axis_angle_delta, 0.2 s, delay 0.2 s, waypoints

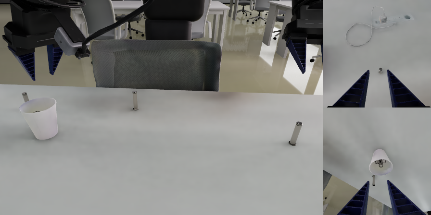R 452 -267 165, -15 -25 -96, 85 -53 1, 39. L 420 301 172, 77 -16 -62, -21 -98 0, 39. Camera 884 7 334, -87 -5 -49, -5 100 0

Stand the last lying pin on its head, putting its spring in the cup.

done
